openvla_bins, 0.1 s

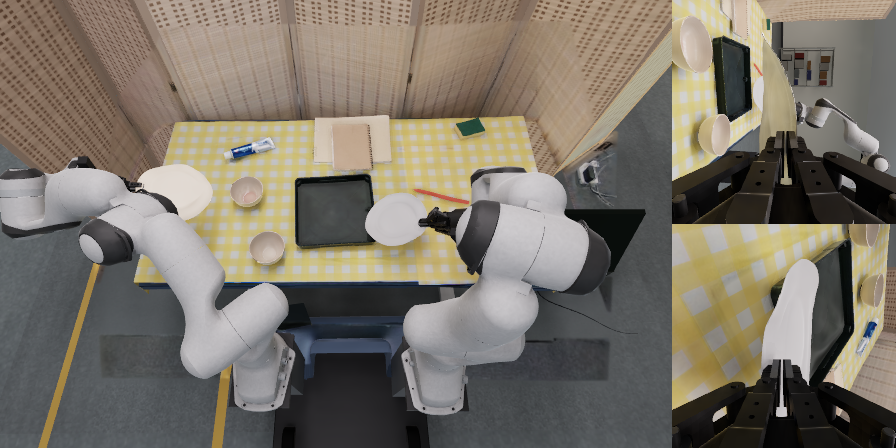R 278 -4 1235, -69 3 72, -61 -56 -56, 3. L -575 -107 1146, 99 -3 15, 11 -48 -87, 3. Camera 1233, -2 -46 -89

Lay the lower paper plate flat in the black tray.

122 127 129 127 130 129 0 128 128 128 128 128 128 0
